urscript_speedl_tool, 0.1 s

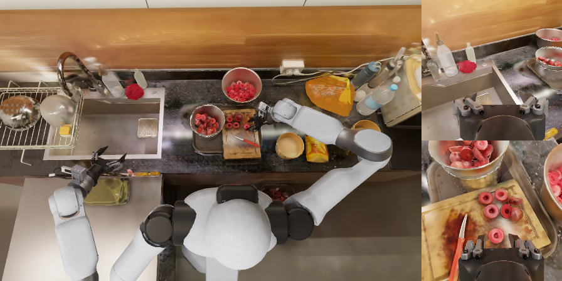R 201 1180 470, -40 90 14, 31 -1 95, 48. L -407 990 279, 27 58 77, 94 2 -35, 90. Camera 1235, 0 95 31, 100 0 0

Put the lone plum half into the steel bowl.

speedl(in_tool([-0.002, 0.010, 0.009, -0.02, 0.00, -0.02]), a=5) # right
rq_move(121) # right
speedl(in_tool([0.000, 0.000, 0.000, 0.00, 0.00, 0.00]), a=5) # left
rq_move(0) # left
